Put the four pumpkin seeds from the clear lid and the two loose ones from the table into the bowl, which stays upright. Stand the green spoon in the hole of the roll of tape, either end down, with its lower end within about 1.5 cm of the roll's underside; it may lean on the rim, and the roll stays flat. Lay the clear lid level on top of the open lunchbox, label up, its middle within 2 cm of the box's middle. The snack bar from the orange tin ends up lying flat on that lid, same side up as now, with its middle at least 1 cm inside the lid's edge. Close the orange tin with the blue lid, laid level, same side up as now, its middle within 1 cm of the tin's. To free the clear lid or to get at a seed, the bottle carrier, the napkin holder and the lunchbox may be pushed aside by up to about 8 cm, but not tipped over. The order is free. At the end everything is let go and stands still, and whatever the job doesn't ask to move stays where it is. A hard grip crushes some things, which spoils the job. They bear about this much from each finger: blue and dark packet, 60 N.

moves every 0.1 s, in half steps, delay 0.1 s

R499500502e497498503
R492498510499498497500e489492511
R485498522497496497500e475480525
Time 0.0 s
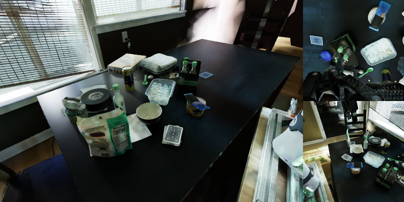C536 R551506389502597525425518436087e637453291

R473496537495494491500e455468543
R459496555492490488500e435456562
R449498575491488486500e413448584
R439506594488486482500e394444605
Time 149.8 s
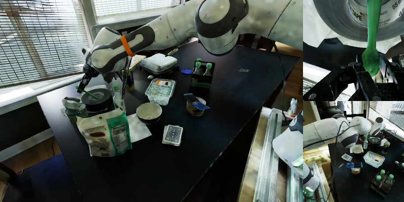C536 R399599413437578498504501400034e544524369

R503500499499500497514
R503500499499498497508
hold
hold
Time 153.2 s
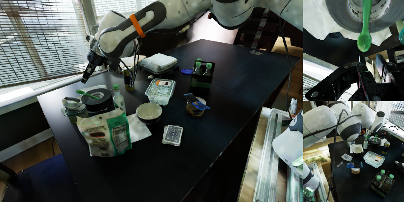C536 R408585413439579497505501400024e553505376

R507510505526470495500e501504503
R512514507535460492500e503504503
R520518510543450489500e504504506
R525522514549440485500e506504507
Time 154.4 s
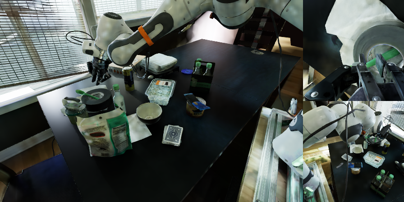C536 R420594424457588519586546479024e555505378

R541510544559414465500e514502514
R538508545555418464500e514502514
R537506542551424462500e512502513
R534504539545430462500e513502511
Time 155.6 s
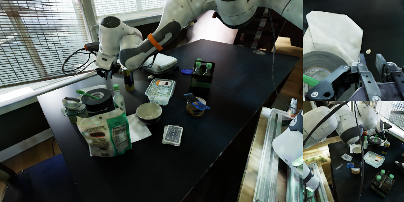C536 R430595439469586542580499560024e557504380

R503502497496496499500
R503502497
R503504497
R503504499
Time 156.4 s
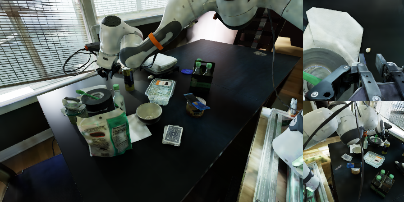C536 R431596438469587539579500561024e558505381

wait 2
R488516521
R478536539
R471554551
R464568553
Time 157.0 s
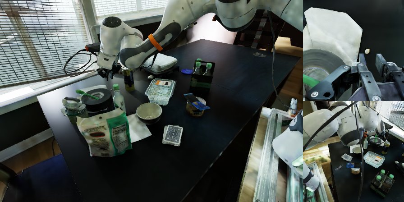C536 R430598442469587540579499562024e557509381

R467570541
R470568531
R477560521
R483550517
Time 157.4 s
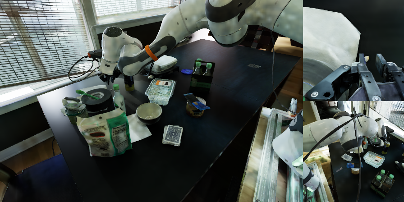C536 R428609446470587539579499562024e554520380

R485536511
R486528509
R486520509
R484512507
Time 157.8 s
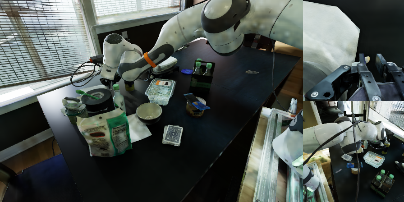C536 R429615447471587539579499561024e552526379

R485508505
R483506504
R483504504
R483506504
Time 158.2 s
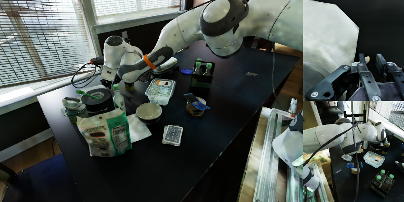C536 R429616448471587539579499561024e552528378

R486506503
R486506503
R486506503
R486506503
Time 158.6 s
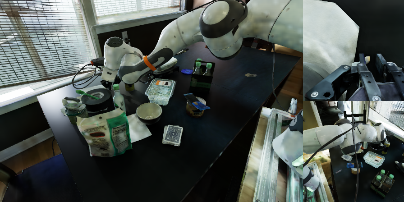C536 R429618448471588538579500561024e551529378

R486504503
R486502503
R485498505
R485498505
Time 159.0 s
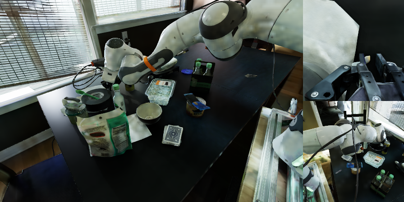C536 R429619448470587539579500561024e551530378

R487498501
R489500500
R496500500
hold
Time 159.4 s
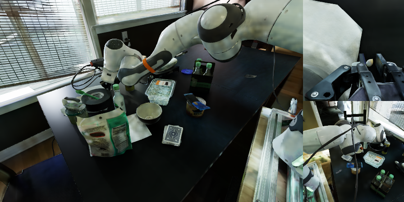C536 R427618448469586540579500561024e550531376

hold
hold
hold
hold
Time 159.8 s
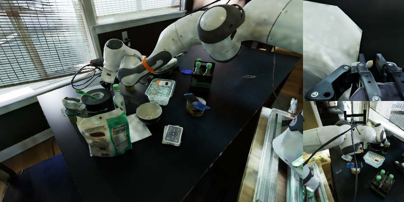C536 R427618448469586540579500561024e550531376

hold
R501502498
R501504498
R501504498498500499476
R501502498498500499476
R501502498498500499478
R501502498498500499488
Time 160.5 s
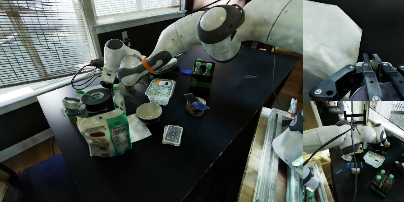C536 R427619448469586540579500561010e550531376

R501502498500500500490
R501502498500500500490
R501502498500500500490
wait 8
R499488497
R497474497
R496448494
R494424493
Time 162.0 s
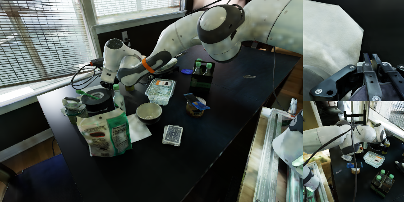C536 R426618448468586539579501561010e550530376

R494384493
R498352493
R515346482498508493490
R533354470496516494490
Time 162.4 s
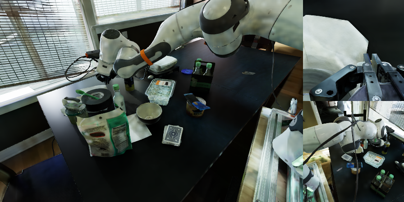C536 R422599447466586539579503561010e551520377

R556390455491532494490
R575424446486544497490
R589450438484550496490
R596462437482554497490
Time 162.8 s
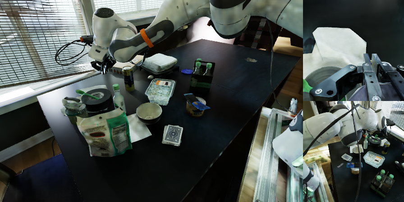C536 R426588441471587539587507548010e555507379

R601464439484556498490
R601460441484558498490
R601460441486558499490
R599460440486560499490
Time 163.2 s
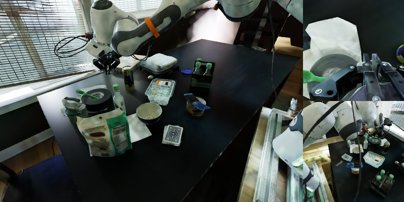C536 R436584431480591536597513520010e560494378

R600464438486560499490
R600468438486560499490
R598474437487560499490
R595480438487560499490
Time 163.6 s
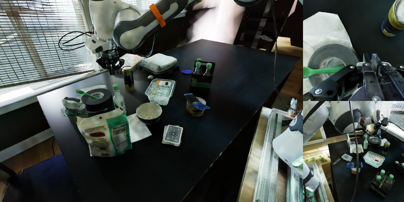C536 R444582423487594533599515495010e564486377

R593486438487558501490
R591490437487558501490
R591494439487560501490
R591496439487560499490
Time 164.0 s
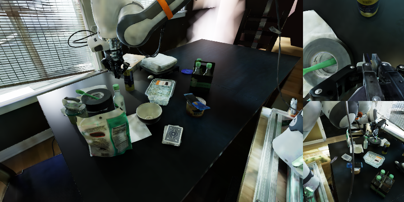C536 R454583411494596525592515465010e568479375

R589496438489560500490
R586496439489560500490
R586496439489560500490
R584496440488560502490
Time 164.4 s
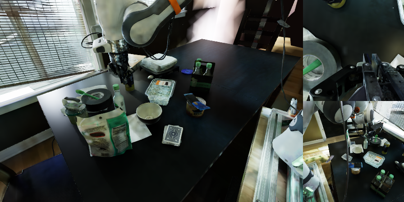C536 R462585402499598519581512443010e572474373

R580496443488558502490
R578496443490558505490
R578498445490558505490
R576498444490560505490
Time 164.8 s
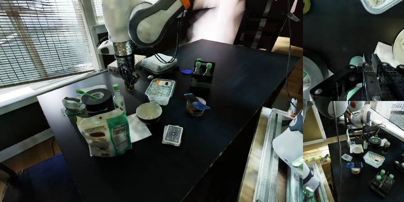C536 R470587392501599511563507422010e576469371

R576502444490560505490
R575504446490560505490
R574516449490558503490
R570528452492556503490
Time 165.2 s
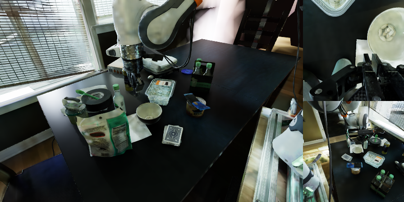C536 R478591382501600502539501408010e579465369

R560548463496542500490
R548558476500528500490
R537558489503516499490
R523544501506510500490
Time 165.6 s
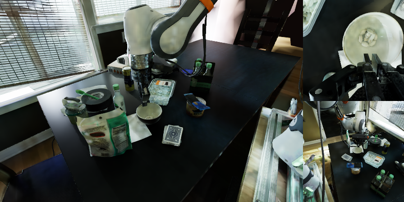C536 R486600375500600497525497403010e580464369

R513538505506508500490
R507536509506506500490
R504530512504506500490
R503528514504504501490
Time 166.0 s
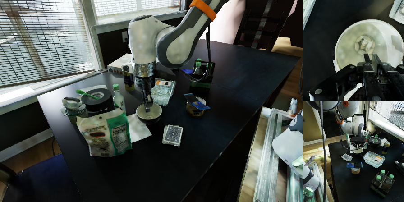C536 R487604374501600498524498403010e579466369

R501526513504504501490
R502522516506506500490
R503522514506506500490
R503520514506506500490
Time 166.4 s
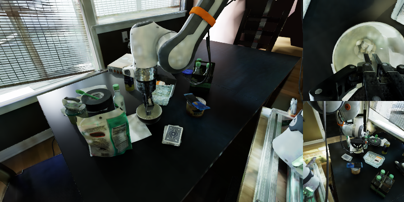C536 R488608373500600498524498403010e578468371

R503520514504504500490
R503516514504504500490
R502510516504504500514
R500506517506504500514
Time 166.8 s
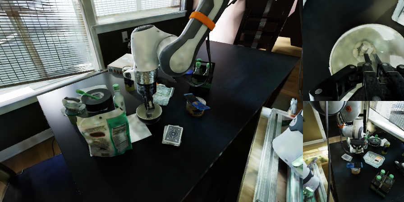C536 R488610373500600497524497403014e577469371

R499502519506506500514
R499500519506506500506
R499500519506506500500
R498498516504504500500
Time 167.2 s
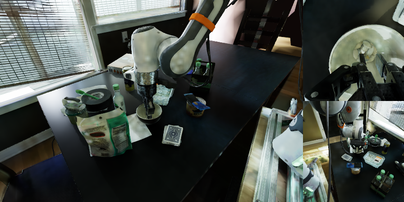C536 R488611374500600498523498403024e577469371

R499496514
R498494510
R500494506
R501494503
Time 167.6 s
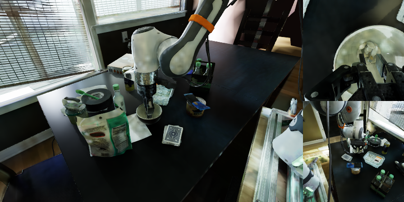C536 R488611375500600499522499402024e576469371

R502496501
R504498501
R504500500
R504500500
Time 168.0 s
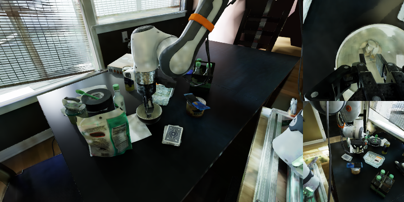C536 R488611376500600500522500402024e576468371

R505500498
R505500498
R505500498
R503500497
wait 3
R501460498
R501420498
R501382498500498500540
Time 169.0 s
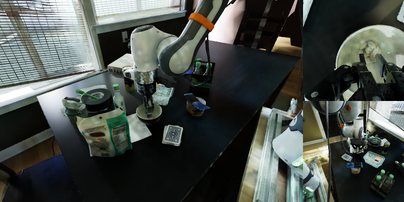C536 R487606375500600499521499402025e578465368

R506360502502498501540
R514396503502496501540
R517440505502496501534
R518480503500496500525
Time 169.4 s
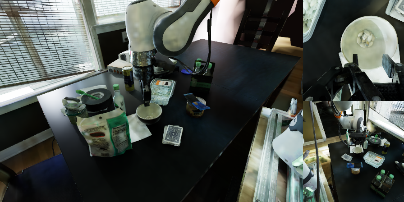C536 R486591375500600502521502402053e582459363

R513500499496496500516
R507502498495496502508
R502500501495498502500
hold
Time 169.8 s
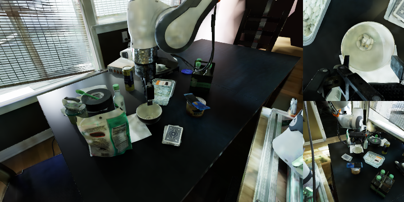C536 R489591375501600501522501402070e584457361

R496498499
R495500496
R493502495
R495502496
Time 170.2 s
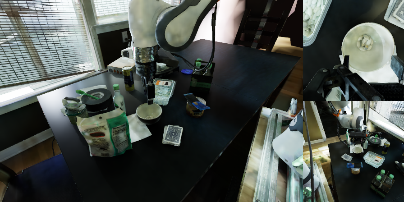C536 R489590376501600501522500402070e585457361

R494502498
R496502499
R496502499
R498502499
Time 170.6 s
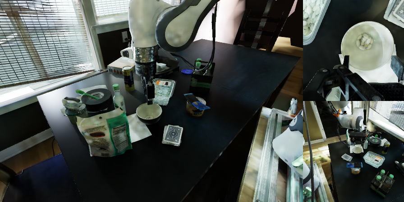C536 R488590375500600500522500402070e584457361

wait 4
R507504503501504498500e499500497
R528514507500514494500e497492486
R561526513503528488500e495484468
R598534524507548483500e496472445
R631528534514564480500e501458416
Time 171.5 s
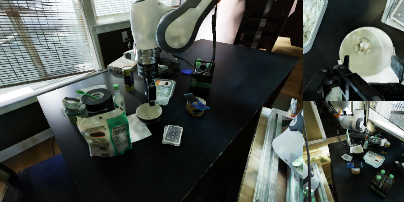C536 R494595376504600497512496401070e584457360

R651510542520580482500e511444390
R662484547523594485500e525436370
R664458547525604491500e543432358
R657438542527608498500e561434354
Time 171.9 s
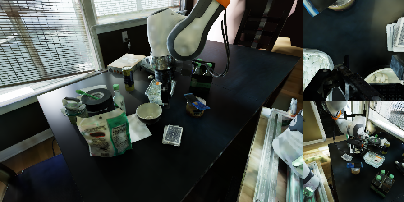C536 R519599384513599498462503408070e586451348

R643428530524610505500e579440359
R623426514519606512500e591450368
R604432498514600518500e597460384
R583442485510586519500e594470402
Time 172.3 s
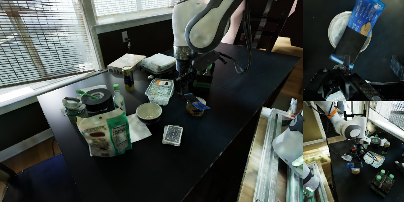C536 R535592389509600499424506435070e594445336

R559454476505570519500e586480422
R537468472503550514500e567488445
R518478475501530509500e547492463
R507486481500516504500
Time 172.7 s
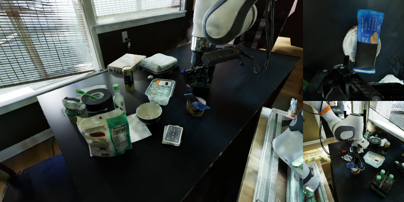C536 R543587388501600500408501460070e602443327

R500490485501508503500
R498492488
R497494490
R499494491
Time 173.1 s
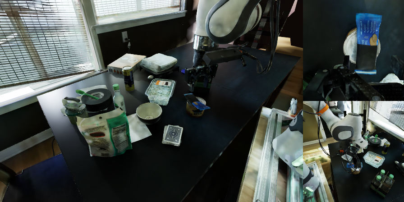C536 R543587387501600500407500462070e604443326

R499494491
R500494494
R501496496
hold
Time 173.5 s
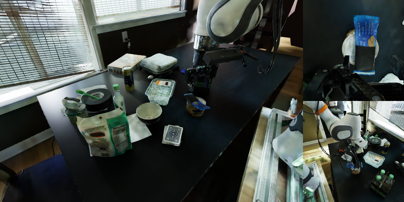C536 R542586386500600500407500463070e605442325

hold
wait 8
R499530504
R498552506
R498568506
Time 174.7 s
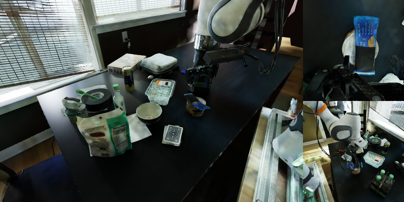C536 R542587386500600500407500464070e604443326

R498562506
R497558507
R494550509
R494542510
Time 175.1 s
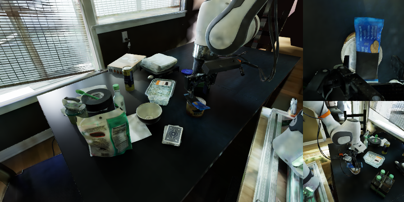C536 R543596385500600500407500464070e598444332

R494536510
R494526510
R494522510
R494522510
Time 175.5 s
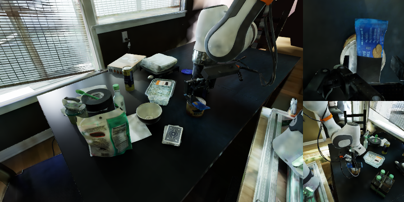C536 R543599385500600500407500463070e595445335

R491520512
R494522510
R494524510
R494520510
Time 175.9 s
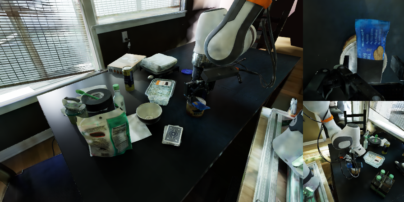C536 R543602385500600500407500463070e593445337

R494516510
R494510510
R493506512
R493504512
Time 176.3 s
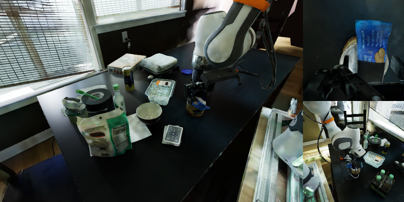C536 R543603385500600500407500463070e592446338

R493504512
R494506509
R495506507
R499504504
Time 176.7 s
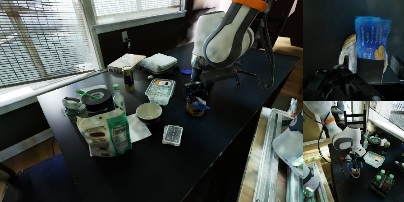C536 R542603386500600500407500463070e591446338

hold
hold
hold
hold
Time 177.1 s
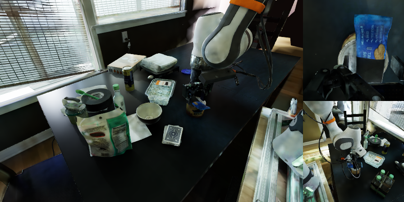C536 R542604387500600500407500463070e590447339

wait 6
R501498498500498500460
R501498498500500500460
R501498498500500500460
R501498498500500500460
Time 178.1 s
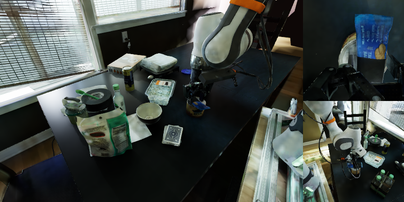C536 R542604387500600500407500463048e590447339

R501498498500500500460
R501498498500500500460
R501498498500500500460
hold
